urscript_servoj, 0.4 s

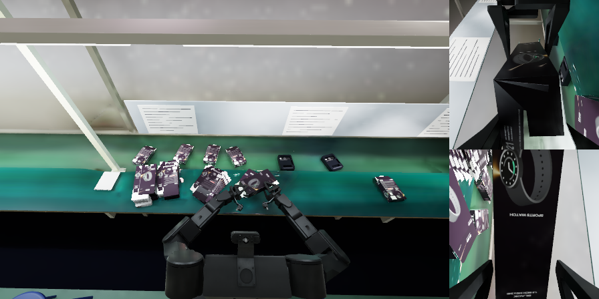R joints -20 40 38 -92 47 -4 -10, 501 -174 183, 78 63 -1, 1 1 100, 61. L joints 30 -18 -48 84 -55 -2 20, 481 -55 184, 45 -89 2, 0 -3 -100, 42. Camera -100 66 1247, 64 0 -77, 1 -100 0
servoj([-0.3474, 0.7014, 0.6579, -1.6016, 0.8191, -0.0699, -0.1712]) # right
rq_move(99) # right
servoj([0.5164, -0.3160, -0.8402, 1.4724, -0.9681, -0.0280, 0.3533]) # left
rq_move(148) # left

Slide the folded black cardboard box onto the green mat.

servoj([-0.2957, 0.6377, 0.6385, -1.7066, 0.8838, 0.0010, 0.1246]) # right
rq_move(97) # right
rq_move(150) # left
